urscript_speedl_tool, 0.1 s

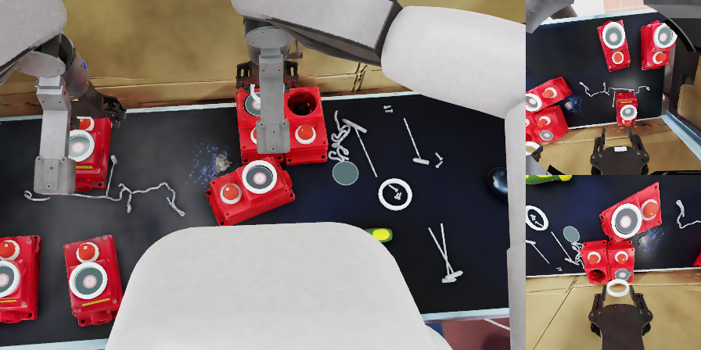R 7 880 519, 0 98 21, -100 0 0, 52. L -247 858 446, 0 99 12, -100 0 1, 52. Camera 991, 0 92 39, 100 0 0

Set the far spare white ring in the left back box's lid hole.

speedl(in_tool([0.006, 0.028, 0.001, 0.00, 0.00, 0.00]), a=5) # right
rq_move(106) # right
speedl(in_tool([0.000, 0.000, 0.000, 0.00, 0.00, 0.00]), a=5) # left
rq_move(65) # left
